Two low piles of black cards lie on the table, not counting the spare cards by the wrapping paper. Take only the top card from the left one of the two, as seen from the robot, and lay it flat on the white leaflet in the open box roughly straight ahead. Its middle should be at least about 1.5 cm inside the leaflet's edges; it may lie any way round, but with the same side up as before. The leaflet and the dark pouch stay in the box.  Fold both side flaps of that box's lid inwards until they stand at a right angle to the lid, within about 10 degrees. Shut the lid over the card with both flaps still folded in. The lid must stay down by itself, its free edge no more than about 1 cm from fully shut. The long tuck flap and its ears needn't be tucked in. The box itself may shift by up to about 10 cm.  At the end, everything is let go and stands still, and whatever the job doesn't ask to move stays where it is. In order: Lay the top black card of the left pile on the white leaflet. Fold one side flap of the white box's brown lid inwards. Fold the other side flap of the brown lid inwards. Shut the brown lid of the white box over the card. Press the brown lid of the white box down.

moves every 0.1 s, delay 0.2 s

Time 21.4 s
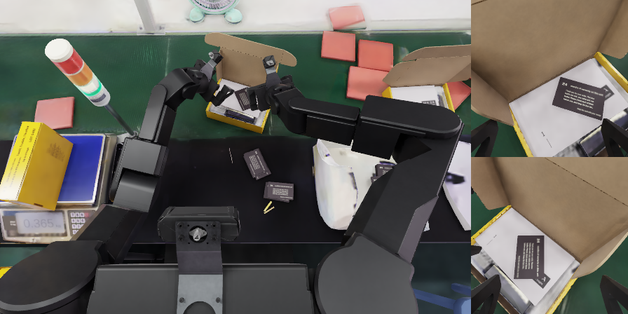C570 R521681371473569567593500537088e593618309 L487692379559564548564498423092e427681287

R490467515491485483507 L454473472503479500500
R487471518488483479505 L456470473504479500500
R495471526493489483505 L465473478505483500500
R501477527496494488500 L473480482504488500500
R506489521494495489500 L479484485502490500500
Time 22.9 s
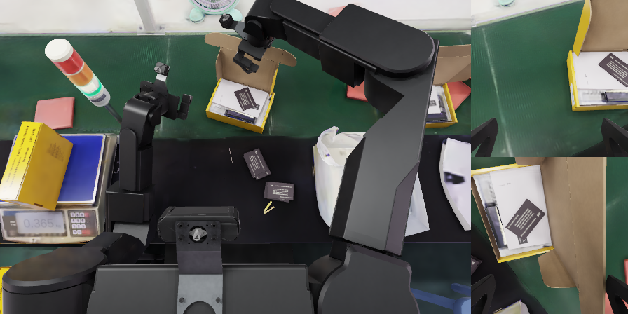C570 R513667384498598519547484587098e564591321 L457679362527564572594500465092e423693265

R509536507
R504519506
R504505505
R499496493
R495495481
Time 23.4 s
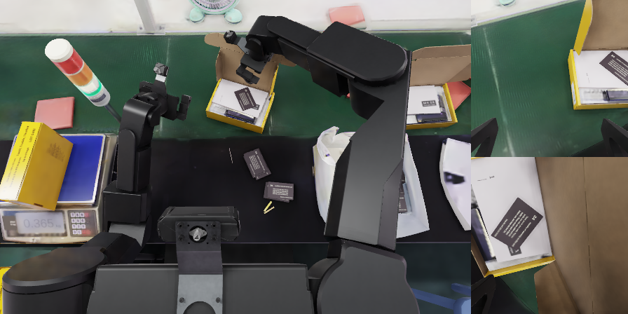C570 R515682385500598517548485586098e562600323 L456679362527564572594500465092e421692265

R487499462498497500500
R486500458498497500500e520499494
R485506455499497500500e517505495 Le492497502
R482510453499498502500 Le491497503
R483526451498497501500 L498500501
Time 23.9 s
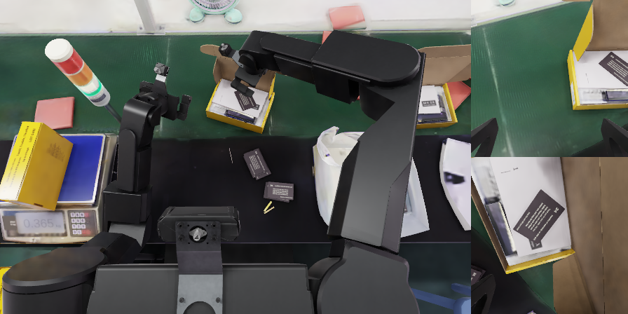C570 R512683373502598518551483584098e565600322 L457679362528564572594499465092e421692265

R484534453497496501500 L500498501
R489542461497498501500
R493546469
R496545478
R496541484 Le492497503
